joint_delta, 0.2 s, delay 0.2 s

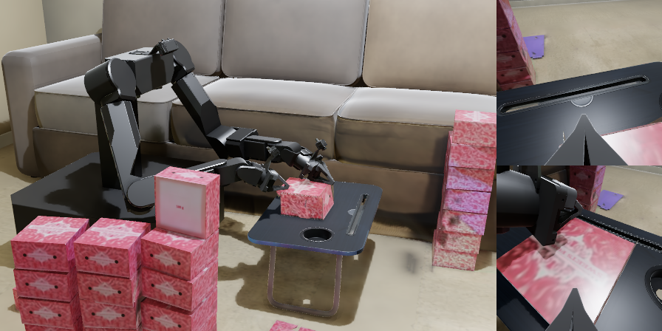R joints -26 19 41 -91 -28 -4 35, 522 -33 339, 74 51 -44, 58 -82 3, 0. L joints 36 -2 -28 65 17 11 -32, 650 55 340, 88 -21 -43, -23 -97 1, 0. Camera 992 -1665 1029, -32 88 -34, 94 34 0

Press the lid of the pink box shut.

R501500501504501501497500 L500498499493504494502500
